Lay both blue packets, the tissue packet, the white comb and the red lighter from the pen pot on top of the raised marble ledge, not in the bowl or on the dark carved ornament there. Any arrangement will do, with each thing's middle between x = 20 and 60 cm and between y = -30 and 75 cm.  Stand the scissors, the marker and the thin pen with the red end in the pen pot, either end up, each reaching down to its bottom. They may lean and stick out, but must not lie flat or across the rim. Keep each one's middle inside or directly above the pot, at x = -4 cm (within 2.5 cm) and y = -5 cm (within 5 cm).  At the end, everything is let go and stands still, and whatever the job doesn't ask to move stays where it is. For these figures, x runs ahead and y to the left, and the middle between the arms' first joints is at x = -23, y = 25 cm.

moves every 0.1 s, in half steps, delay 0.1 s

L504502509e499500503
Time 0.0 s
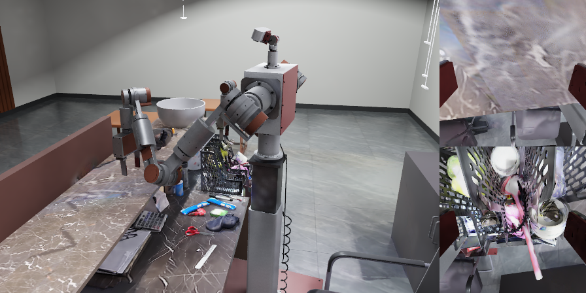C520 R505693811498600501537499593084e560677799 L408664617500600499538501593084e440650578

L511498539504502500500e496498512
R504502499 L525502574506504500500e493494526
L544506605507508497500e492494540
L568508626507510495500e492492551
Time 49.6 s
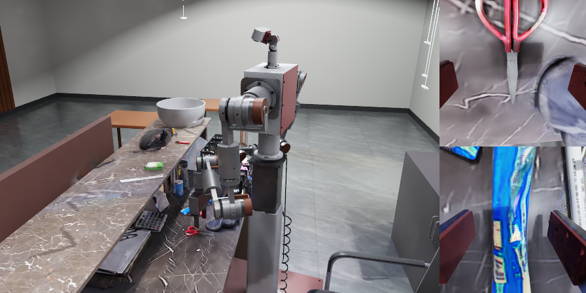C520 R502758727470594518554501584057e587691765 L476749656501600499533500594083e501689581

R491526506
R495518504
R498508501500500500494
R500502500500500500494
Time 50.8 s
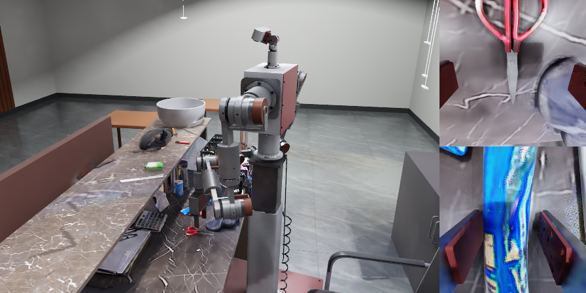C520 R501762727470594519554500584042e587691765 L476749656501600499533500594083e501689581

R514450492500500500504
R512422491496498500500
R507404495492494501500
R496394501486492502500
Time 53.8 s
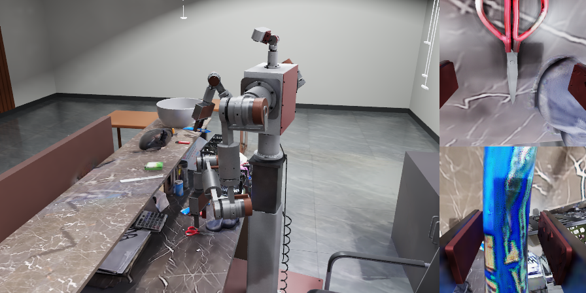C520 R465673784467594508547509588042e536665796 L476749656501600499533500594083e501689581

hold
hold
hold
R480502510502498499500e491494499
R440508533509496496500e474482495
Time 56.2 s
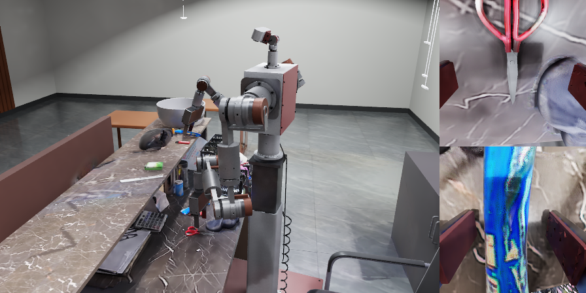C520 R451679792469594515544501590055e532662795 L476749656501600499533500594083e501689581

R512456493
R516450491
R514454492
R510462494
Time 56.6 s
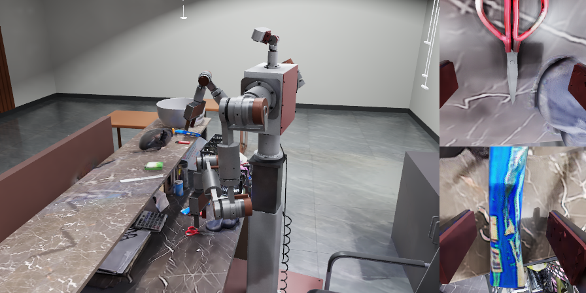C520 R454669791469594515544500590055e529659796 L476749656501600499533500594083e501689581

R506478498
R502494499
hold
hold
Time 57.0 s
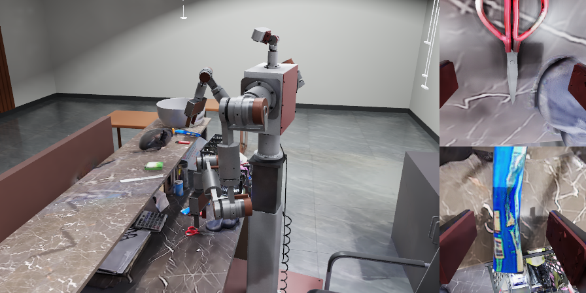C520 R455667791469594515544500590055e528660793 L476749656501600499533500594083e501689581

R499508449499486503500e501510480
R505528319496448506500e508536428
R535540178491406510500e520558371
R532524278492436507500e515538410
R564506263487434510500e524534404
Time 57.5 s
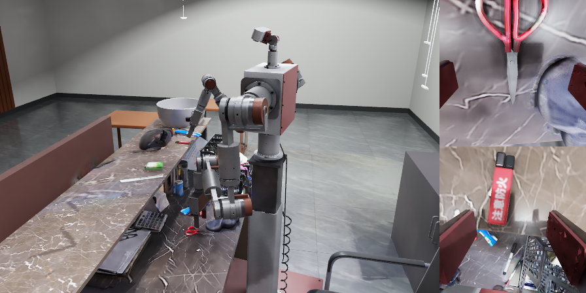C520 R461672740461592491493506600055e531667775 L476749656501600499533500594083e501689581

R605488203481416516500e533536379
R579488305485446510500e525524417
R547488403491472506500e515510457
R526492451497486503500e506504478
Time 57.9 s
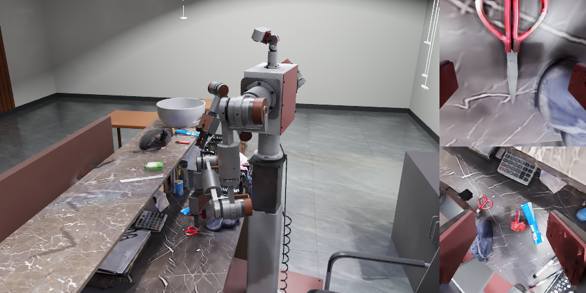C520 R475670704461587470458513590055e534671762 L476749656501600499533500594083e501689581

R511496480
hold
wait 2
R494514502500498500500e507506506
R483554505506492500500e521516520
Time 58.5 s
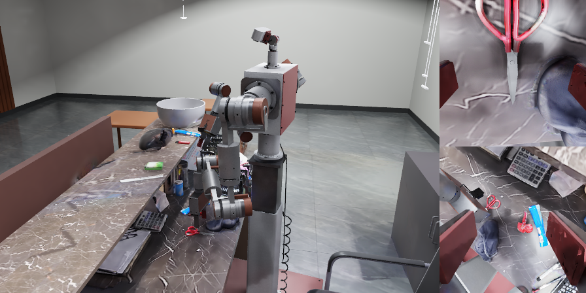C520 R475670703461587469457513589055e536672762 L476749656501600499533500594083e501689581

R473606513512488497500e538528534
R474654526517484495500e555536547
R483692543522480496500e569540554
R498714559524478495500e577540557
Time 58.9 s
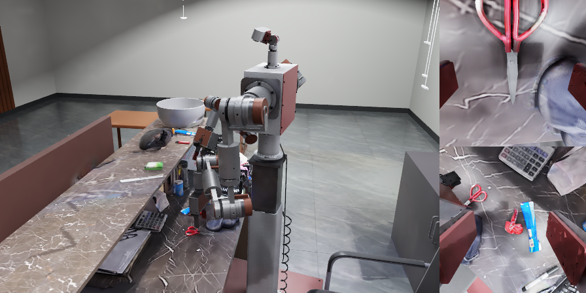C520 R469700708466591475446503584055e546678769 L476749656501600499533500594083e501689581

R519718570526478494500e578534555
R536700574524478495500e573526548
R539658566519482494500e559518539
R531598544511490496500e535510523
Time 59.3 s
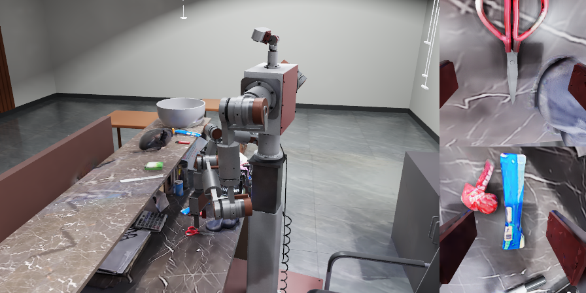C520 R475741722473595486434492574055e559683779 L476749656501600499533500594083e501689581

R513538516e514504509
R501506504
hold
hold
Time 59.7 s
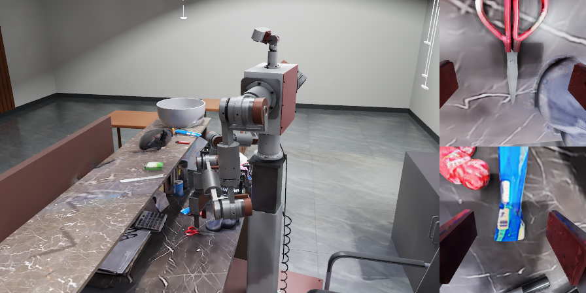C520 R476746724474596487432491573055e562684780 L476749656501600499533500594083e501689581

hold
R499512496
R493522494500502500500
R493526494500504500500
R493526492500504500500
R493528492500504500500
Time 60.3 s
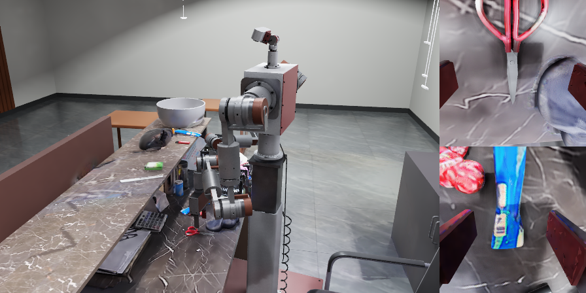C520 R474751723473596488434491575055e562685779 L476749656501600499533500594083e501689581

R493526492500504500500
R493522494
R494522496
R494526496
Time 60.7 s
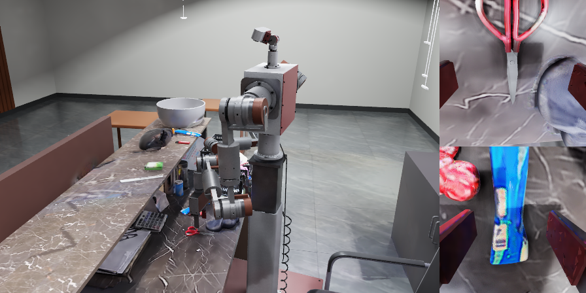C520 R473756722473596488435491576055e561685776 L476749656501600499533500594083e501689581

R492526497
R492526497
R494520496
R497508497500502500494
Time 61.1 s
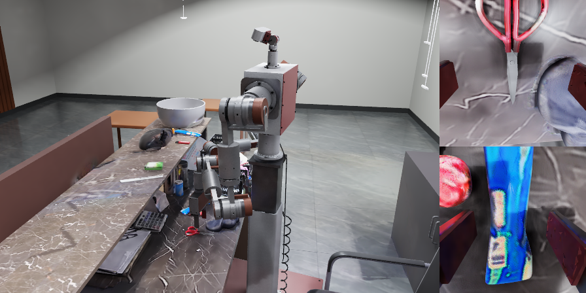C520 R472761722473596488435491576055e561685775 L476749656501600499533500594083e501689581

R499500498500502500494
R500500500500500500488
R500500500500500500488
R500500500500500500488
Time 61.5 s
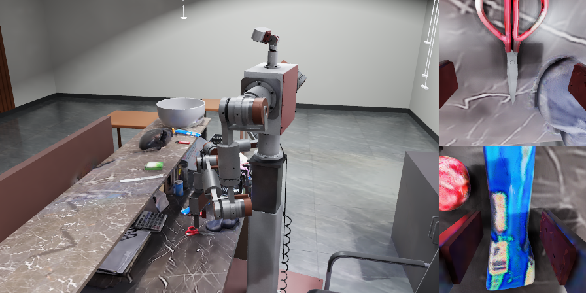C520 R471761721473596488436491576042e561685775 L476749656501600499533500594083e501689581

R500500500500500500488
R500500500500500500488
R500500500500500500494
R500500500500500500494
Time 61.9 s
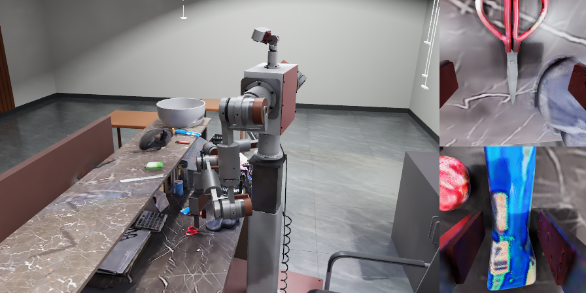C520 R471761721473596488436491576042e561685775 L476749656501600499533500594083e501689581

R508476503500500500494
R513452506500500500504
R519426505
R521408504
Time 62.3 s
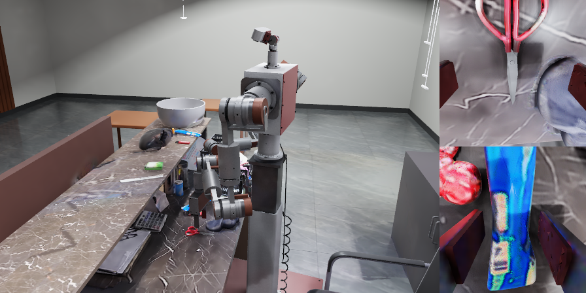C520 R474752722473596489435491575042e561685777 L476749656501600499533500594083e501689581

R522400500
R519398494
R519396493
R519394493
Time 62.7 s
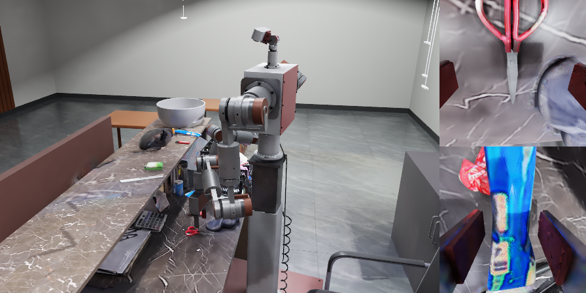C520 R479731721474596489435491576042e559684778 L476749656501600499533500594083e501689581

R517394493
R511392496500498500500
R507392497500494500500
R503390497498494501500
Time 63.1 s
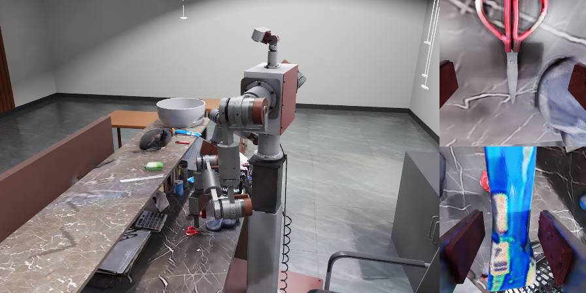C520 R483705720474596488433491574042e548679776 L476749656501600499533500594083e501689581

R499390498498494501500
R497390499501494502500
R497394499501494502500
R497396499500494500500
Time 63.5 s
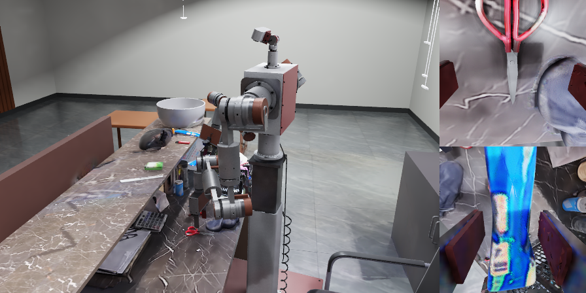C520 R483686720474596487431491572042e537672773 L476749656501600499533500594083e501689581

R497414499500494500500
R497430497
R499464498e470474506
R499488498e488488513
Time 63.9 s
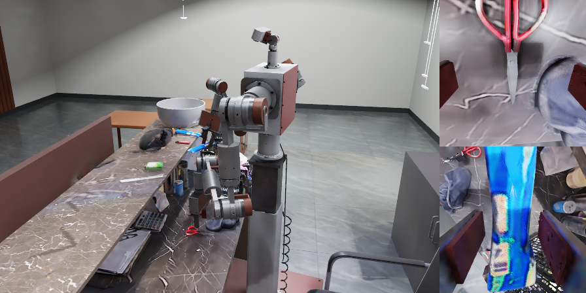C520 R482671719475596486429492570042e527665770 L476749656501600499533500594083e501689581

hold
hold
hold
R490500497500498500500e498498501
R466500486498496501500e487488499
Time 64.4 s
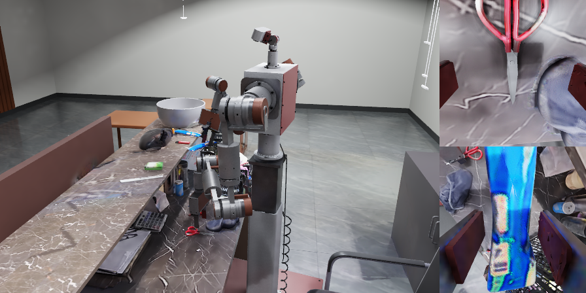C520 R481671719475596486429492570042e524662771 L476749656501600499533500594083e501689581

R435500472497496499500e474474493
R412500462e462462487
R396502460498496501500e457454485
R390506462e457452483
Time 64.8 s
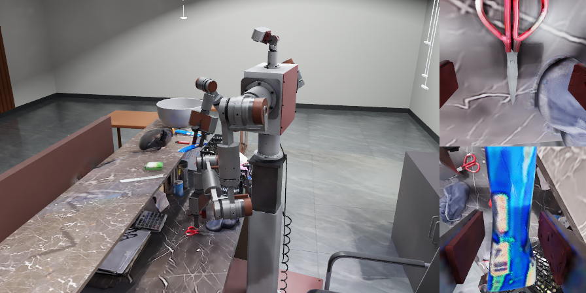C520 R461672712476596483427493568042e518655769 L476749656501600499533500594083e501689581

R395510469e458450482
R407510477503498501500e463454483
R428508486e472462485
R457504494503500501500e484476491
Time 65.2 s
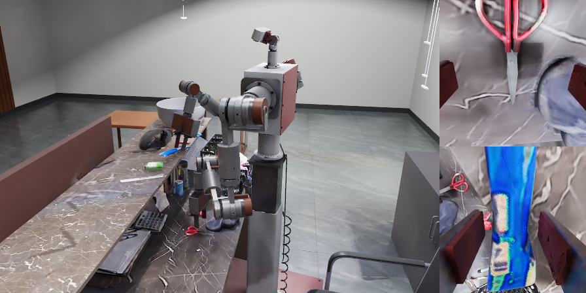C520 R445674708476596484426493567042e512648766 L476749656501600499533500594083e501689581

R484500498e494490496
hold
hold
hold
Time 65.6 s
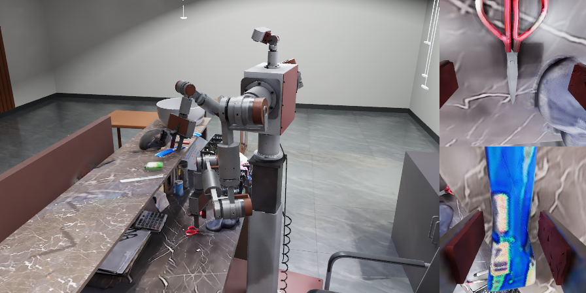C520 R443674707475596485426492567042e511647766 L476749656501600499533500594083e501689581

hold
R500512500
R500524500
R500530500
R500522500
R500510500500500500515
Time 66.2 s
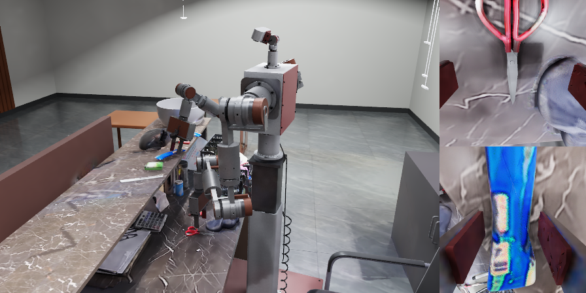C520 R443678707475596484426491567042e512648765 L476749656501600499533500594083e501689581

R500502500500500500515e504506490
R500500500500500500506e504506490
hold
hold
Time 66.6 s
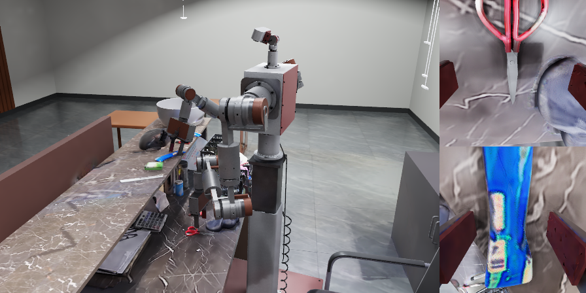C520 R442679707475596485426491567056e513649765 L476749656501600499533500594083e501689581

hold
R507478506500502500500
R514456509498504501500
R530454510493516503495
R541460511489528504495
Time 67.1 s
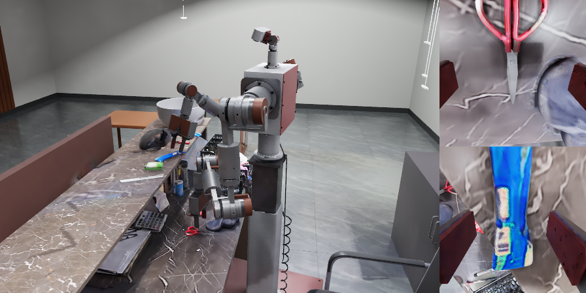C520 R446672708473595484430492571053e513650765 L476749656501600499533500594083e501689581

R544468513489532504493
R544470513489532504494
R546470512489532504492
R546470512489532504494
